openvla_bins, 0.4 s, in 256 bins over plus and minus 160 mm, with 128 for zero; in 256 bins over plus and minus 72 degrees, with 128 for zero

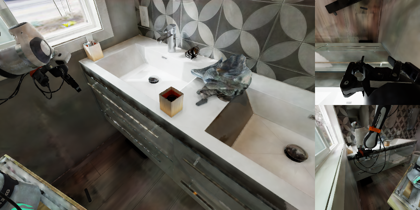R -437 -91 829, 20 58 79, -72 -45 52, 88. Camera 448, -6 -70 -71

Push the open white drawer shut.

done
